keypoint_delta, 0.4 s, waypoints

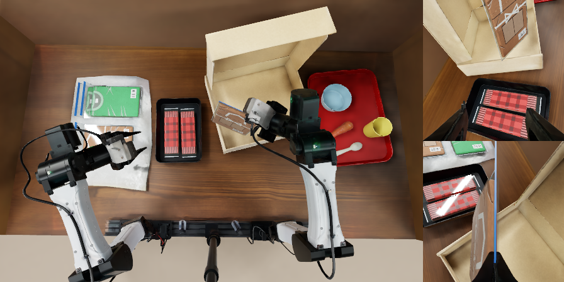R 112 715 211, -62 66 43, 40 -21 89, 1. L -206 710 133, 75 49 44, 32 31 -89, 45. Camera 1056, 0 98 18, 100 0 0

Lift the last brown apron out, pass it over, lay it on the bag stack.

R446490463479484485467481478 L561453500490520473513505483
